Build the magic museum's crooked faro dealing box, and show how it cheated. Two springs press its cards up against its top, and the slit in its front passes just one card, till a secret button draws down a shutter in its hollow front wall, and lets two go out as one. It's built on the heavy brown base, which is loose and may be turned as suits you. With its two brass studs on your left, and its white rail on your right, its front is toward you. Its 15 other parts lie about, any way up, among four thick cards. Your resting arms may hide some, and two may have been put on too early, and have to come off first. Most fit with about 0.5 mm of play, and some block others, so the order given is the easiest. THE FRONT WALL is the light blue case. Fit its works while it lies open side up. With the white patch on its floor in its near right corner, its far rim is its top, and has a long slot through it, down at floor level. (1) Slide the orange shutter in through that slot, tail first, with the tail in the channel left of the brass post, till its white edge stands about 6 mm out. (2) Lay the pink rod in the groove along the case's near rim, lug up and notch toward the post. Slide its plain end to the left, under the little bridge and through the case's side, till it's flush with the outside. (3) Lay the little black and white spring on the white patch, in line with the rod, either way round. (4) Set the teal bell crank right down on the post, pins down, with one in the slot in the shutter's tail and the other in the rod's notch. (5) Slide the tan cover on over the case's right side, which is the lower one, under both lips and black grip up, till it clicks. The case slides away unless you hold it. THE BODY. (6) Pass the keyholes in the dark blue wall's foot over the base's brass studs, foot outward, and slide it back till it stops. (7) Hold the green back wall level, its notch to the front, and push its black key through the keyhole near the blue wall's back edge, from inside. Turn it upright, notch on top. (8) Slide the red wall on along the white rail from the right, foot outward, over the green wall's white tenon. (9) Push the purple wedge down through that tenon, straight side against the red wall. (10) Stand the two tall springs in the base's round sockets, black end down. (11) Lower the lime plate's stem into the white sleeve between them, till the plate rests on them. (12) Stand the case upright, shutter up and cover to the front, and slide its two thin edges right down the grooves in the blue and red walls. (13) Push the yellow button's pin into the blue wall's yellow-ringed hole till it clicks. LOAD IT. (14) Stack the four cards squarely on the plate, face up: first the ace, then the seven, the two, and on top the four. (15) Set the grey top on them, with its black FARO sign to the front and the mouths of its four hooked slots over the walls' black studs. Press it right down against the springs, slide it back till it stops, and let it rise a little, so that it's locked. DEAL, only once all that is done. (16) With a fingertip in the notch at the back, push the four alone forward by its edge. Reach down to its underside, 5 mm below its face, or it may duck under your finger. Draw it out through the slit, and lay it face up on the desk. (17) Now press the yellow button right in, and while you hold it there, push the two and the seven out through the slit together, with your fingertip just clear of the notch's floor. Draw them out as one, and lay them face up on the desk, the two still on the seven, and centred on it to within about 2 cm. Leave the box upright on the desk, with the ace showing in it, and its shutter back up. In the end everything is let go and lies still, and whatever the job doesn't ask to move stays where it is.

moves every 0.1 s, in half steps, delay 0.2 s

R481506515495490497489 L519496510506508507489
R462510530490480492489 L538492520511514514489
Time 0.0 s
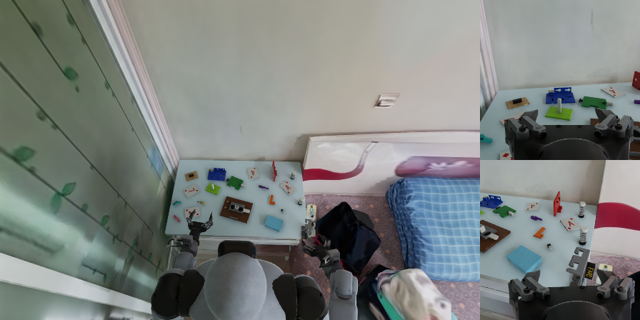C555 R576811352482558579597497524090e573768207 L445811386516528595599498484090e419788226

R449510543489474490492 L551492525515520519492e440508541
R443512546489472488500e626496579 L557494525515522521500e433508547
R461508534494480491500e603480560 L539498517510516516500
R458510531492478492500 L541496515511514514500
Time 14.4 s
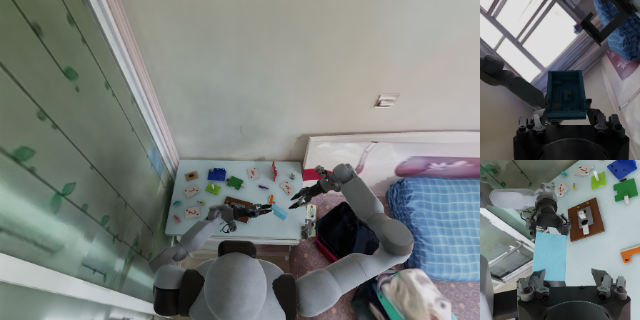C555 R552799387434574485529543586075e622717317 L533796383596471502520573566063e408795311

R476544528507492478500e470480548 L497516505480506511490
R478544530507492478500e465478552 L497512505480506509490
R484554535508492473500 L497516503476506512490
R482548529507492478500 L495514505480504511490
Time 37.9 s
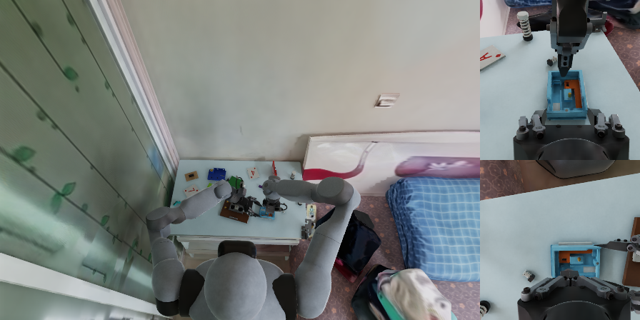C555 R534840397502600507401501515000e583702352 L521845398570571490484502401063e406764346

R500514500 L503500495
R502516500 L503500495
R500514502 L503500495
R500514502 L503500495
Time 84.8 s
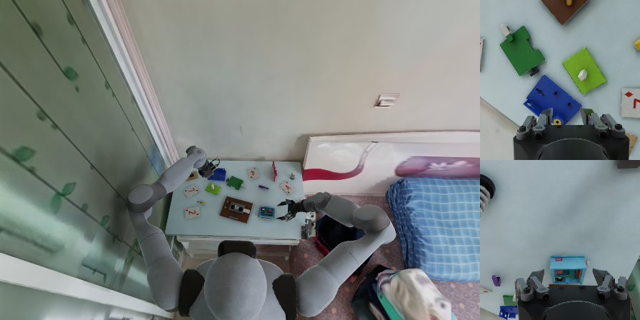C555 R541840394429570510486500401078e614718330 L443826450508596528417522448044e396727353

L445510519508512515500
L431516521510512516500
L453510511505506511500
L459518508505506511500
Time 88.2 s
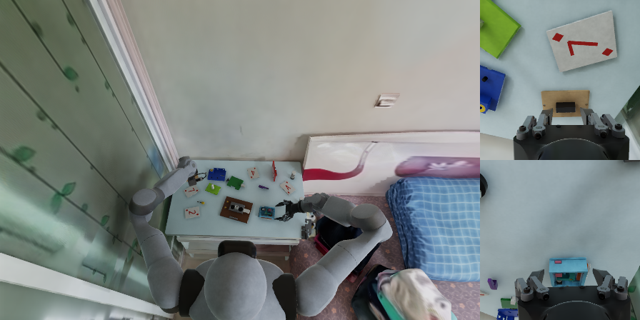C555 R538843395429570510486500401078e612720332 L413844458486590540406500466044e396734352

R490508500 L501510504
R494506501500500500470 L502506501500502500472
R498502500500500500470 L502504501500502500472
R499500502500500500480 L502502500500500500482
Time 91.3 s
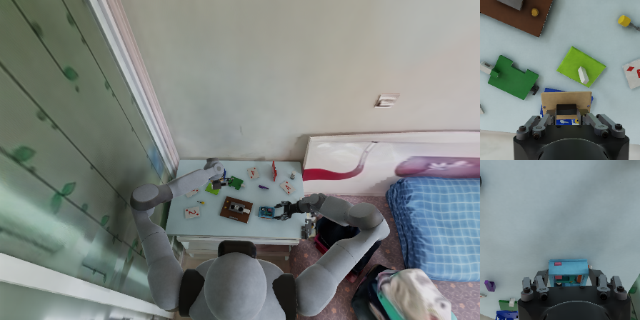C555 R536844395429570510486500401063e611721334 L460825443495591542401500487031e400726356

L543494482502504500490
L554494475502506500490
L572496464500510500490
L544494479e512512505
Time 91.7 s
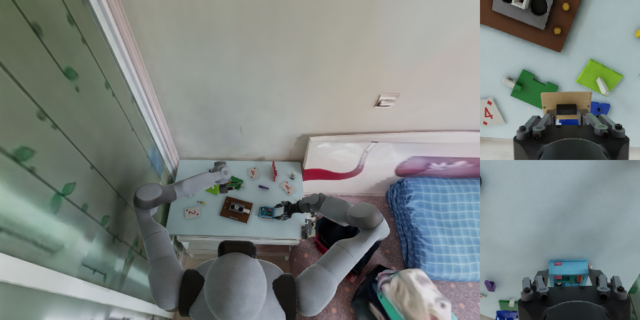C555 R536844395429570510486500401063e611721334 L471825438497591542400500492031e403727357

L542494478502506500490e509514502
L552496469501506498490
L566496459500508498490
L543494475
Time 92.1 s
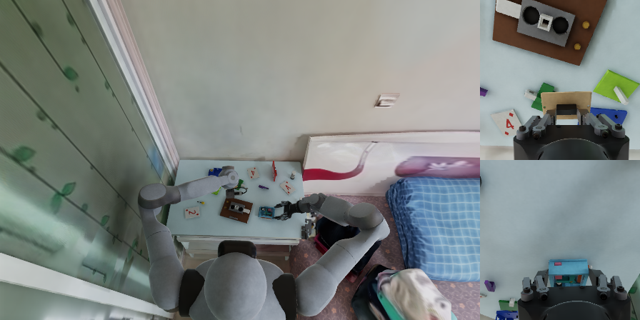C555 R536844395429570510486500401063e611721334 L480825431498591542400500496031e406729358

L541494476502506500490
L547494466502506500490
L563496454502510500490
L541496472
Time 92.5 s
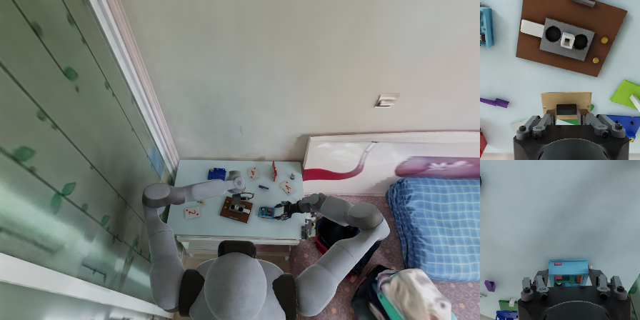C555 R536844395429570510486500401063e611721334 L490825424500591542400500501031e410729360

L539502472500506500490
L543504465500506500490
L556508452500508500490e526520506
L536504469e515516503
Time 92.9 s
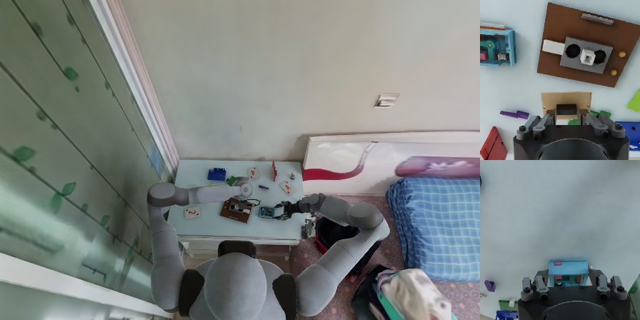C555 R536844395429570510486500401063e611721334 L499826417503591542400500506031e414731361

L534514471501506498490
L536520471501506498490
L538528460500508500490
L530524470502508500490
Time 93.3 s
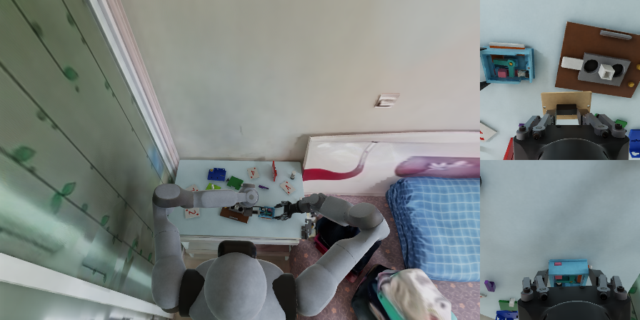C555 R536844395429570510486500401063e611721334 L507829409505591541401501510031e418734362

L515512486
L510512489
L510514489
L507518486500502500490
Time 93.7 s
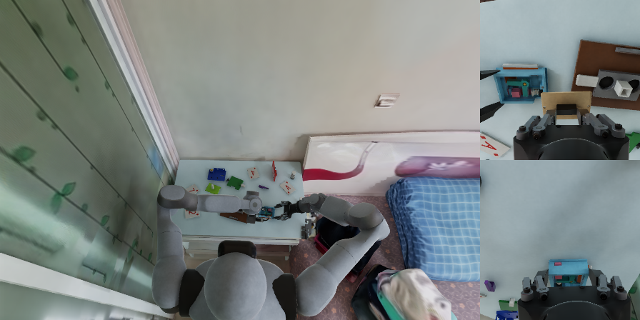C555 R536844395429570510486500401063e611721334 L511833405506591542401501514031e421737362

L504514491
L505510495502502500490
L507510494
L507510494500502500490
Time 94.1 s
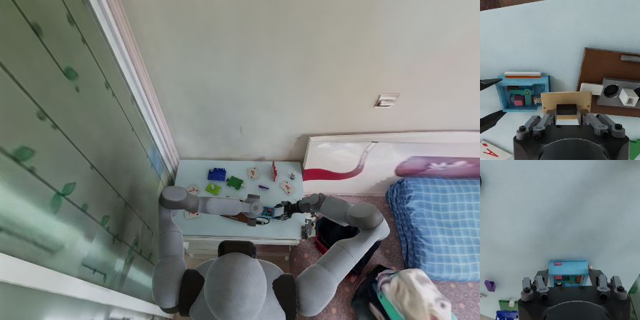C555 R536844395429570510486500401063e611721334 L512836402507591542401501515031e422739362

L507508494
L504506499
Le499512496
L501498504e497510497
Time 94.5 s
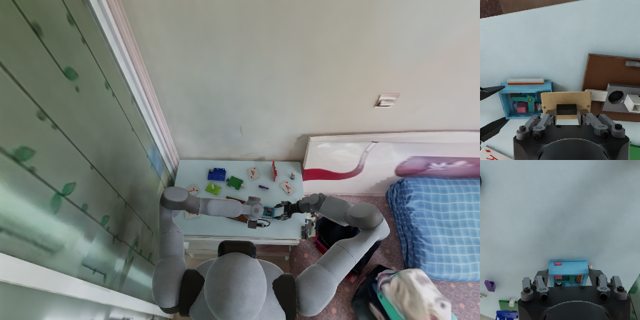C555 R536844395429570510486500401063e611721334 L513839400507591541401501516031e422740362

L499496506
L500494508
L499496506
L499496506
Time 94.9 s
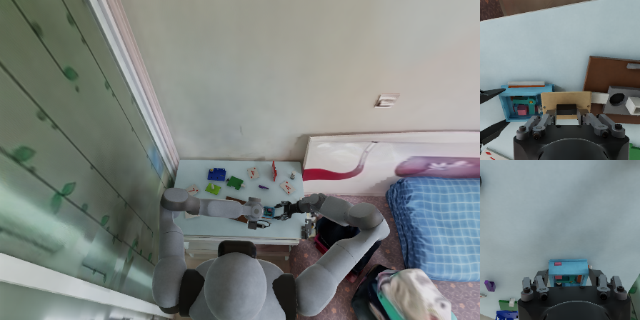C555 R536844395429570510486500401063e611721334 L513839400507591541401501516031e422742362

L499496506
L499498504
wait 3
L502500501500502500490
L503502503
L504506501
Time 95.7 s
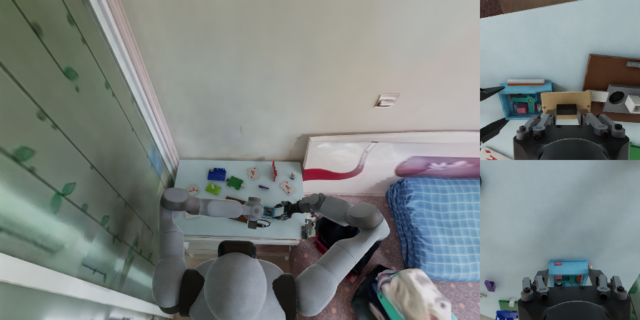C555 R536844395429570510486500401063e611721334 L513839401507591542401501516031e422742362

L504510499
L505512495
L502514493
L504512491
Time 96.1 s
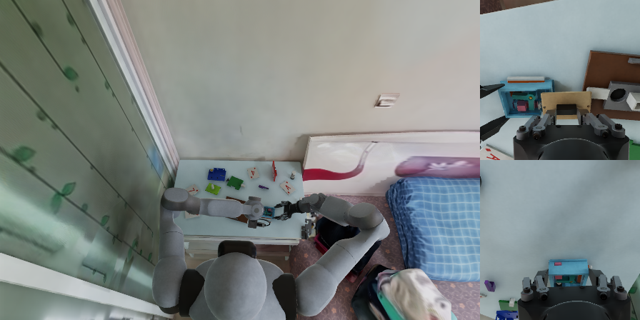C555 R536844395429570510486500401063e611721334 L514839402508590542401501516031e423742362

L506508490
L510506491
L510506491e508516498
L512506491e510518498
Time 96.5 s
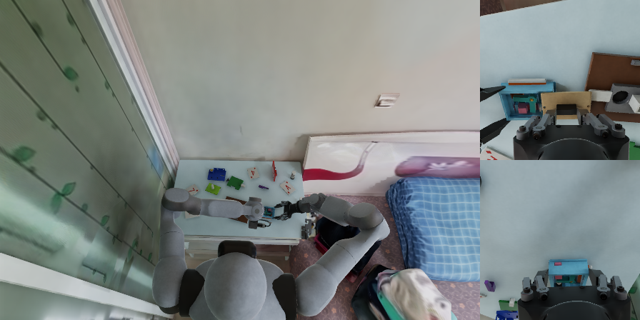C555 R536844395429570510486500401063e611721334 L515840401508590542401501517031e423743361

L517506492
L515502494
L517502494
L521500493
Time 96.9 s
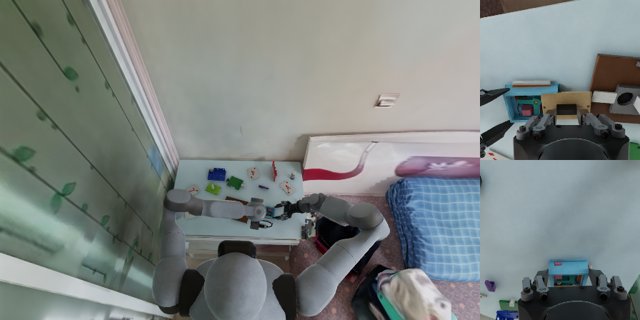C555 R536844395429570510486500401063e611721334 L516840400507591542401500516031e425744361

L519500493
L517500494
L519500493
L519500493
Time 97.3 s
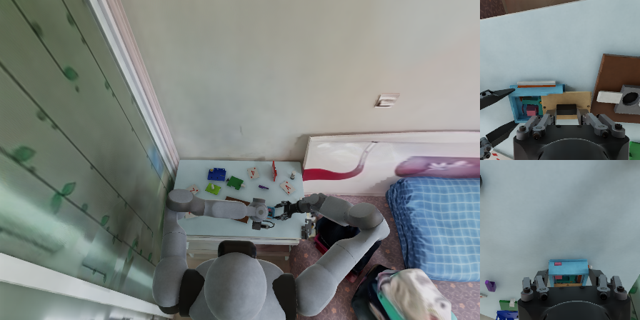C555 R536844395429570510486500401063e611721334 L519841400507591542401500516032e428745362

L519500493
L519500495
L517500494
L517500494e512514497
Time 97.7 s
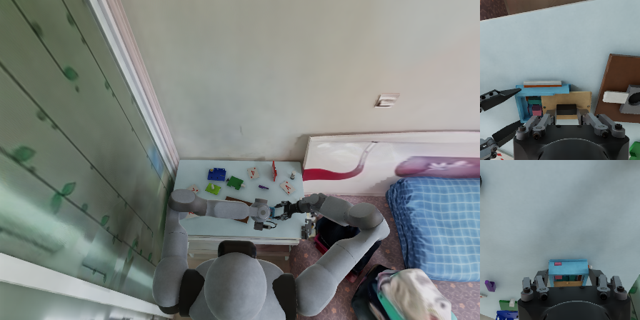C555 R536844395429570510486500401063e611721334 L521841400507591542401500516032e429746362

L521500495e514516497
L521500495
L518500496
L518500496
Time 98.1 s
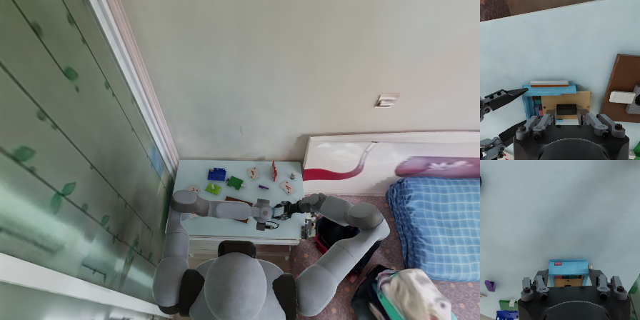C555 R536844395429570510486500401063e611721334 L524841399507591542401500516032e432747362

L518500496
L513500495
L513500495
L511500495
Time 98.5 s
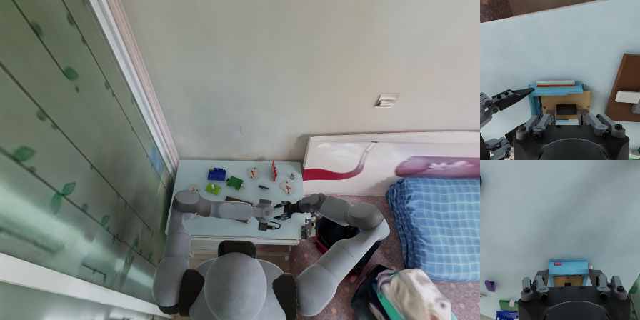C555 R536844395429570510486500401063e611721334 L526841399507591542401500516032e433747362

L507500496
L505500497
L505500497
L505500497
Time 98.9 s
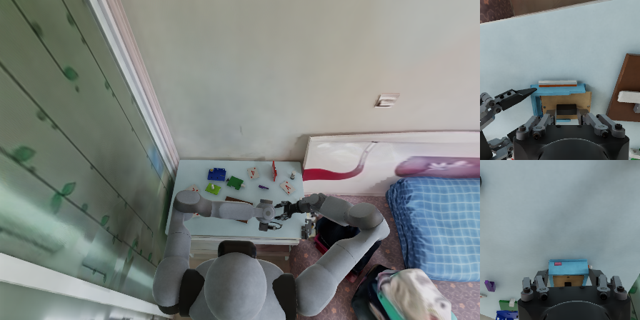C555 R536844395429570510486500401063e611721334 L526841399507591542401500516032e434748362

L505500497
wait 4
L504500499
L508500498
L510500498
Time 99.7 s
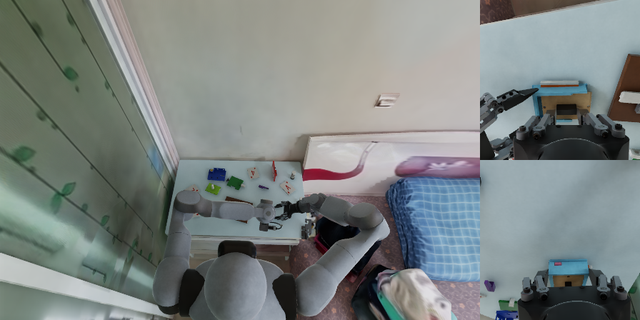C555 R536844395429570510486500401063e611721334 L527841398507591542401500517032e435748362

L510500498
L510500498
L510500498
L512500497
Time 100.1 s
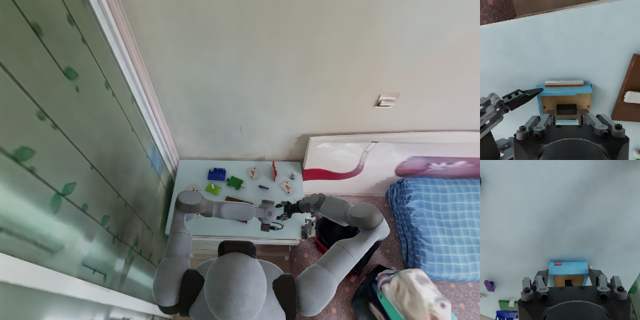C555 R536844395429570510486500401063e611721334 L529841398507591542401500517032e436748362

L513500495
L517500494
L519500491
L519500491
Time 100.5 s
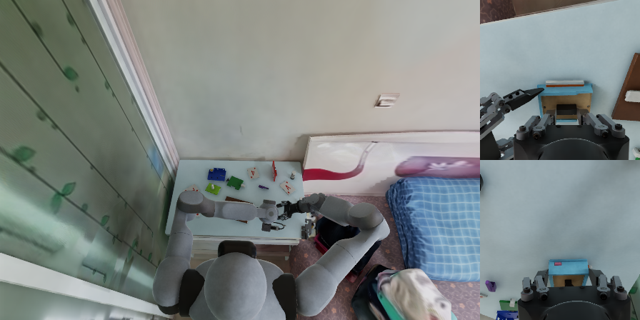C555 R537844395430570510486500401063e611721334 L529841398506590542401499516032e438748362

R497500497 L516500490
R495500497 L516500490
R495500497 L514500490
R495500495 L514500490
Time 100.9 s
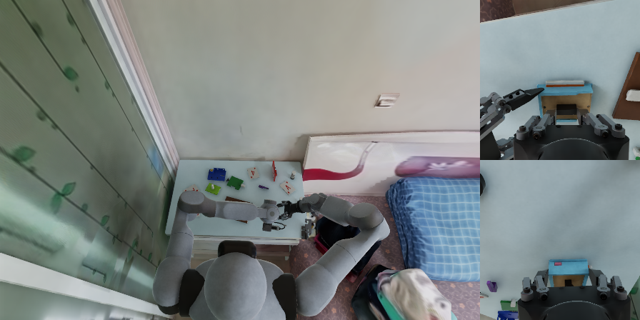C555 R537844396430570511485500401063e611721334 L530841399506590542401499516031e438748362

R495500495 L516500490
R495500497 L516500490
R495500497 L514500490
R495500495 L504500491
R495500495 L492500494
R495500497500500502514 L494500493498502499514
R498500499500500502513 L497500497500502500506
R500500500500500500510
L494502499
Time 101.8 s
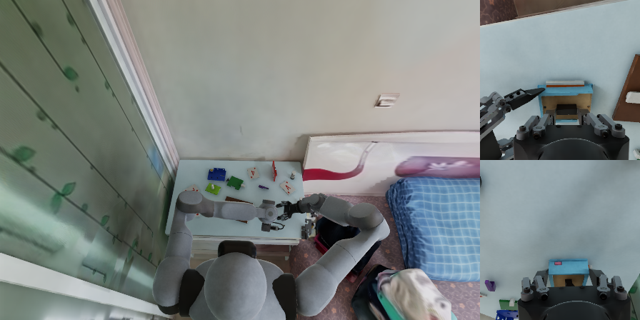C555 R536844395429570510486500401073e611721334 L530840398508591541401501517039e436748362

L492504502
L492504502
L492502502
R510488500 L493488496
R522478497 L493474489
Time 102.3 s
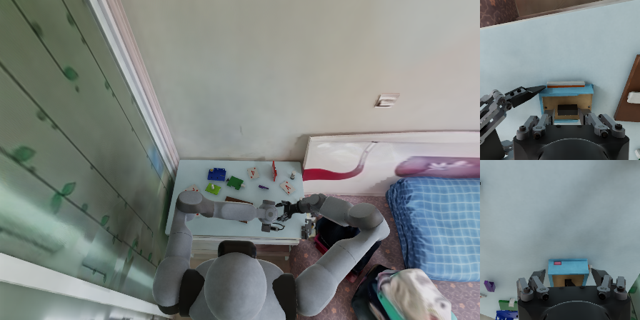C555 R536845395429570510486500401075e611720333 L530840397508591542401501517037e436748362

R507462519500506498500 L471448492501492506500
R483452539499510496500 L447430500505484511500
R455462552500508500460 L443436510507482513500
R447484552500508500460 L443454512505482511500e495446512
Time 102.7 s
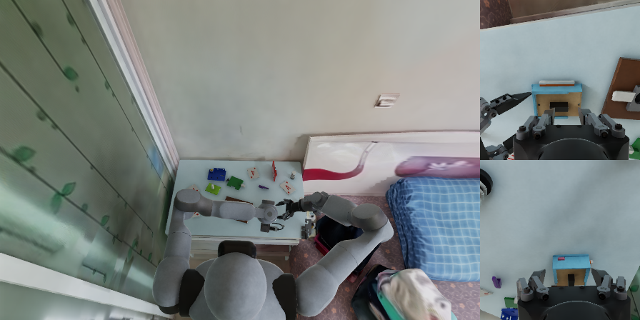C555 R537838398431571512482500402075e611718333 L522832396500590543401495511037e434743363

R448500549500508498469 L441462512505482511500e497436513
R467500533500506498488 L455470517506490509500
R467502535500506498500 L457476508504490509500
R459504545500508498500 L440474506505482511500e499446506
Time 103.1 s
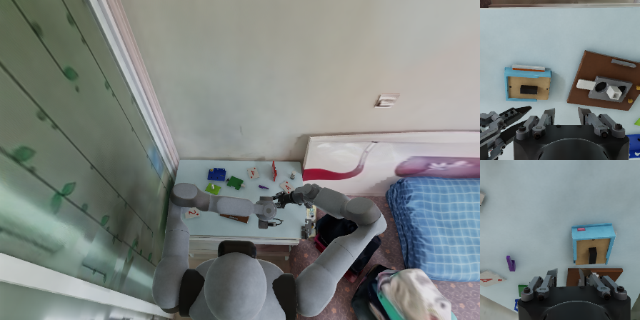C555 R527835408432571516477500403033e606717338 L512824399489588546401488499037e433733365

R444500550500508498500e468520530 L436468509505482511500e501432506
R465502535e481518517 L458472512504490509500
R465502535500506500500 L455480511506488507500
R459504545500508498500 L439482511506484509500e496450499
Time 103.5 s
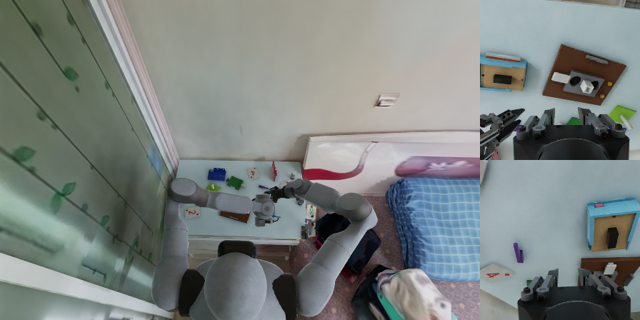C555 R518835417434572519472500404033e600719344 L501819400477586546403481488037e432724366

R446502550500508498500 L429478513507484511500e496436499
R465502535500506498500 L454478513508490508500
R467508535500506498500 L458492522509496504500
R462512546500510498500 L449500537511500504500e485458495
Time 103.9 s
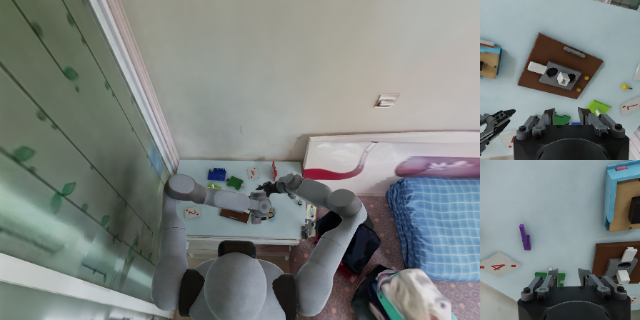C555 R509835425435573522468500405033e593722349 L489815402468582547406476476037e431716365

R446510550500508498500 L438500544513500503500e484448494
R467508535500506498500 L456494531511500504500
R476512530500506500500 L463502534509504502500
R478522530500508498500 L465508550512510499500
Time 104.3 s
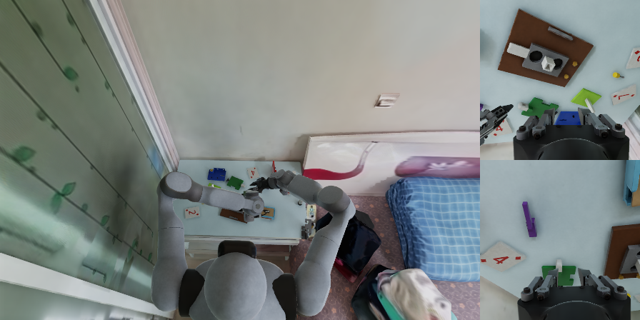C555 R500837433438574525463500407033e585725353 L479815409466578553406477474037e427710364

R468526530500506498500 L452510557514510499500e473480492
R478518520 L467508535508506500500e488480495
R496510509 L469506540508506500500
R505504503 L468512555510510498500
